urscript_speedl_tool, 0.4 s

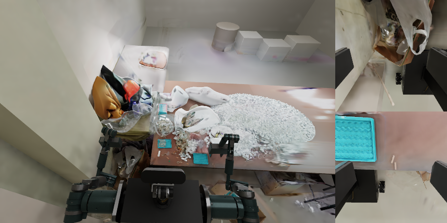R 430 1155 529, 2 100 -2, 100 -2 0, 80. L -410 1137 569, -1 100 2, 100 1 -2, 80. Camera 1278, 2 75 66, 100 -3 0

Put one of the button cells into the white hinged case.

speedl(in_tool([-0.002, -0.004, 0.002, 0.00, 0.00, 0.00]), a=5) # right
rq_move(0) # right
speedl(in_tool([0.024, 0.071, -0.001, -0.03, 0.06, 0.17]), a=5) # left
rq_move(25) # left
